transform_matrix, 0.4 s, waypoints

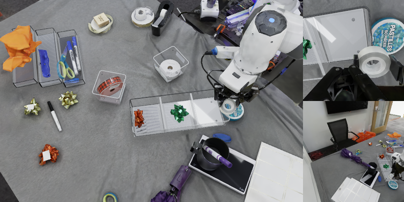R 417 145 89, 9 6 -99, -71 70 -3, 53. Camera 863 257 863, -30 -34 -89, -75 66 0
matrix: -0.698 -0.711 0.093 0.417 -0.709 0.703 0.056 0.145 -0.105 -0.027 -0.994 0.089; gripper: 0.053

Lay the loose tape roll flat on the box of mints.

matrix: -0.912 -0.384 0.144 0.394 -0.387 0.922 0.008 0.149 -0.136 -0.048 -0.989 0.095; gripper: 0.012
